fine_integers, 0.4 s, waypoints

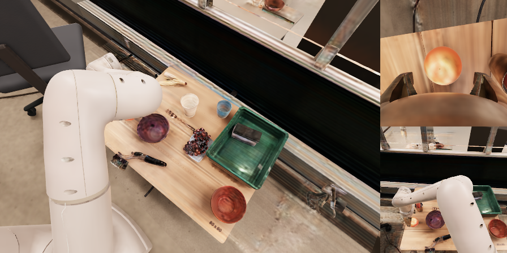R 511 308 85, 1 1 -100, 99 -11 1, 117. Camera 331 -265 876, 35 29 -89, 64 -77 0
51109,30820,8452,-23377,-20921,-234,11720

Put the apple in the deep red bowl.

50872,30690,4263,-23380,-20935,-2,11442
